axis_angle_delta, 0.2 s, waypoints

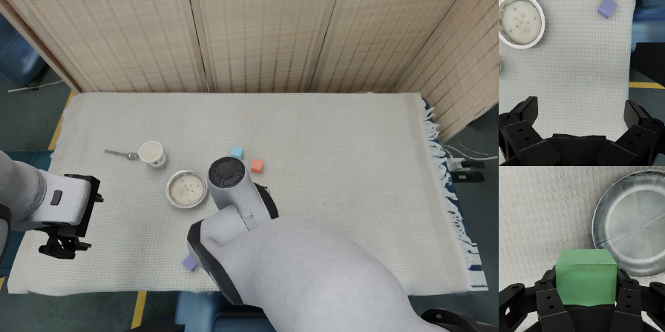R 426 -20 74, 0 -1 -100, -99 10 0, 47. L 332 256 318, 2 -1 -100, -100 -2 -2, 85. Camera 240 -74 858, 40 3 -91, 7 -100 0

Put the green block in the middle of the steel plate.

right position: -7.4 -3.3 0.1; rotation: 0.54 -0.15 0.83 0.9; gripper: 0.7
